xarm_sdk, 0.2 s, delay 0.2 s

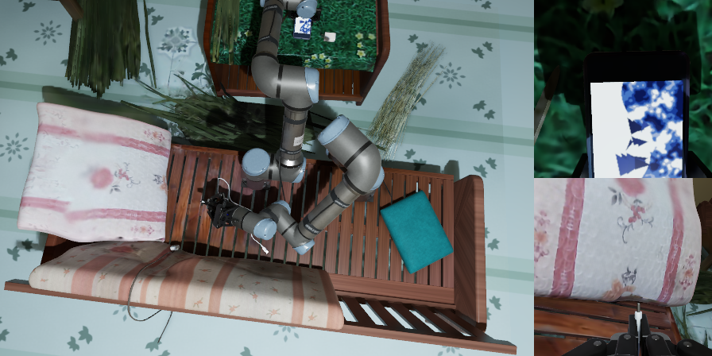R -201 414 255, 32 84 -44, 90 -12 42, 6. L 686 106 216, 0 1 -100, 0 -100 -1, 79. Camera -464 137 1750, 25 3 -97, 12 -99 0
right.set_servo_cartesian([-201.2, 413.8, 255.3, 136.4, -52.7, 119.4])
right.set_gripper_position(54)
left.set_servo_cartesian([686.0, 106.1, 215.6, -179.3, -0.2, 0.0])
left.set_gripper_position(768)

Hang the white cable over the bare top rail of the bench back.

right.set_gripper_position(0)
left.set_servo_cartesian([684.9, 103.5, 210.2, -179.1, 0.1, -0.3])
left.set_gripper_position(376)
